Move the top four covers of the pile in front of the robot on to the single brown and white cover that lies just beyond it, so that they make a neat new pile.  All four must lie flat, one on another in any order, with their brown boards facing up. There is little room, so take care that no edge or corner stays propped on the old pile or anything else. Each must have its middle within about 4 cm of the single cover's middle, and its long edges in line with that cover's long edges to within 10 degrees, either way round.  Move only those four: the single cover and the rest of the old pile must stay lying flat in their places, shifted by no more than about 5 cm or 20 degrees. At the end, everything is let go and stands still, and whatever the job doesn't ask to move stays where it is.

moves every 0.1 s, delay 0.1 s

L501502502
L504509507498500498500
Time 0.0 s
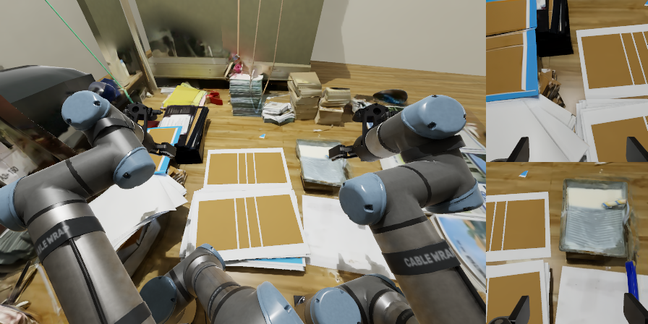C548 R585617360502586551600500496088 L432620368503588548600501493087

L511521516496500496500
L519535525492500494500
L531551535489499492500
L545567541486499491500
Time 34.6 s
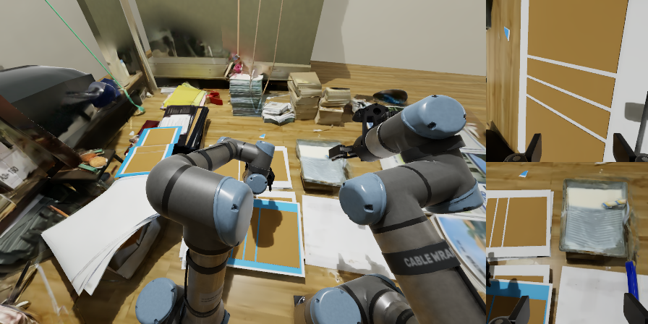C548 R585617360502586551600500496088 L508698413492568573507573432072

L500481498500500500512
L500487498500500500510
L500492499
L500496499
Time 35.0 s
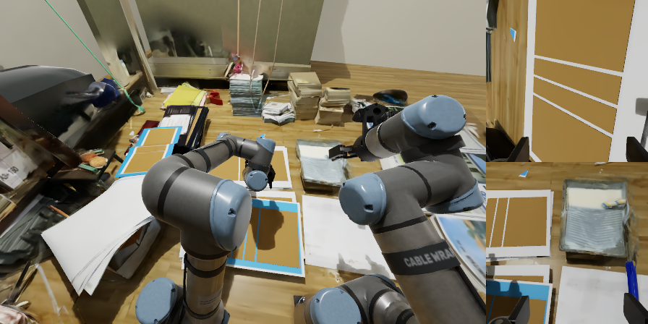C548 R585617360502586551600500496088 L508693412492568573507573432087

L500498499
hold
hold
hold
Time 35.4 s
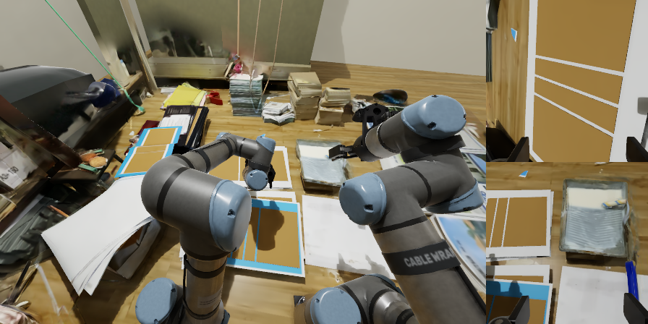C548 R585617360502586551600500496088 L508692412492568573507573432087

hold
hold
hold
hold
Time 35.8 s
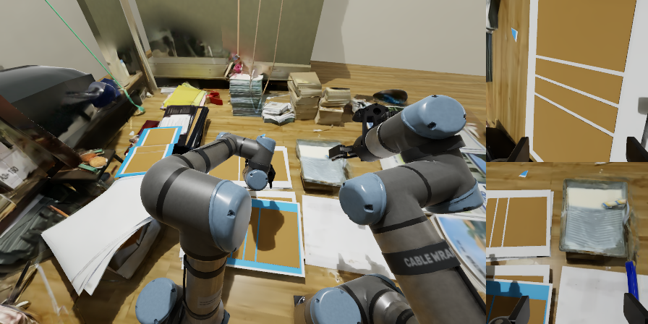C548 R585617360502586551600500496088 L508692412492568573507573432087

hold
hold
hold
hold
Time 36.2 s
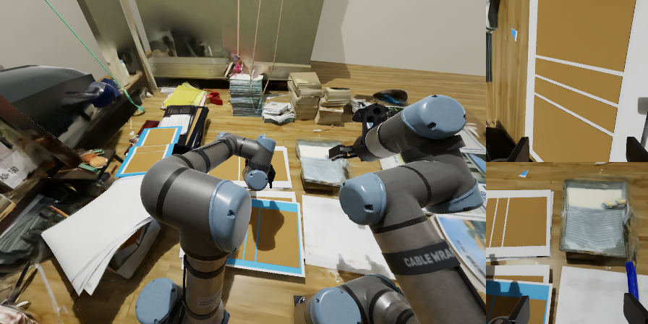C548 R585617360502586551600500496088 L508692412492568573507573432087

hold
hold
hold
hold
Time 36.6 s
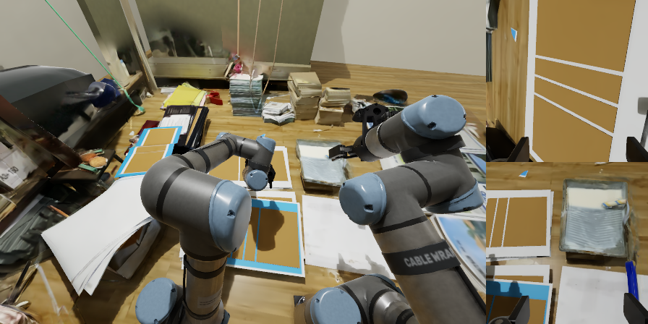C548 R585617360502586551600500496088 L508692412492568573507573432087

done
